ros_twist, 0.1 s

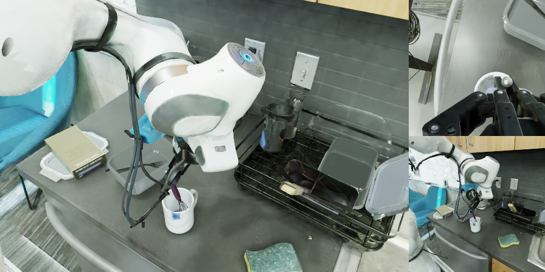R 377 -37 162, -8 42 -90, 99 17 -1, 10. Camera 14 -340 695, 64 38 -66, 51 -86 0

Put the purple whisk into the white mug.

twist: {linear: {x: -0.001, y: 0.001, z: -0.020}, angular: {x: 0.00, y: 0.00, z: 0.00}}
gripper: {position: 0.000}
